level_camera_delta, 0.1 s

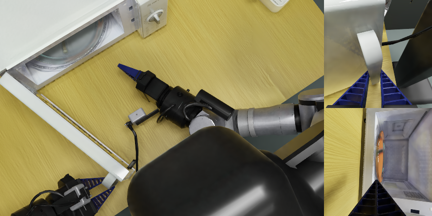R -109 1037 285, -83 19 52, -16 -98 11, 0. L -127 979 -19, 74 51 44, 51 0 -86, 23. Camera 1116, 0 99 17, 100 0 0

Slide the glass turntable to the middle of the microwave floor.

R516499500500500500500 L506500509501496501477
